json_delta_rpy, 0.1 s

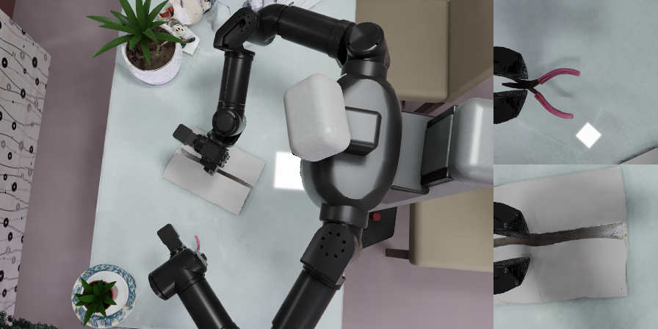R 341 28 44, 1 1 -100, -38 -92 -2, 25. L 343 349 69, 0 0 -100, -71 -70 0, 13. Camera 201 245 1535, 3 -16 -99, -98 -17 0

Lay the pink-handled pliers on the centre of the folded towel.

{"right": {"grip": 0.29}, "left": {"grip": 0.00}}
